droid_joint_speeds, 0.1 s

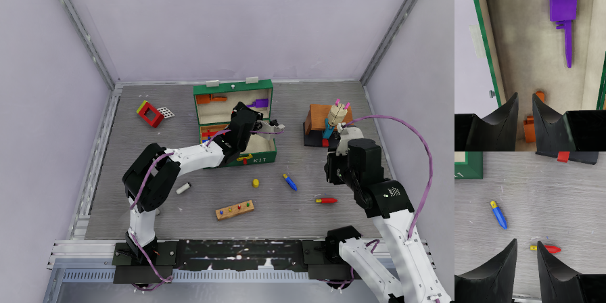R joints 13 40 50 -51 6 5, 208 -273 215, 76 7 -64, 10 -100 0, 22. L joints -47 111 74 22 -30 81, 453 -15 203, 93 -28 -26, -25 5 -97, 14. Camera -159 17 955, 50 2 -87, 0 -100 -2

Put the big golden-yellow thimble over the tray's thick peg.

[0.00, 0.00, 0.00, 0.00, 0.00, 0.00, 0.75, -0.06, -0.38, 0.06, -0.96, 0.33, -0.28, 0.84]
